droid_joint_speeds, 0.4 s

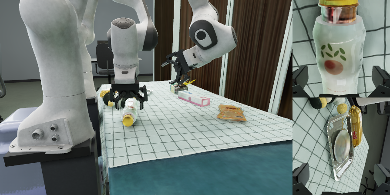R joints 2 23 10 -121 51 103 79, 412 22 159, -51 70 -49, -29 39 87, 85. L joints -22 21 -40 -140 38 135 -35, 206 -106 47, 8 30 -95, -97 24 0, 85. Camera 105 -795 280, 23 94 -26, 97 -24 -1

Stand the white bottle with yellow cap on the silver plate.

[0.00, 0.00, 0.00, 0.00, 0.00, 0.00, 0.00, 0.00, -0.02, 0.06, 0.06, 0.00, 0.08, 0.04, -0.05, 0.00]
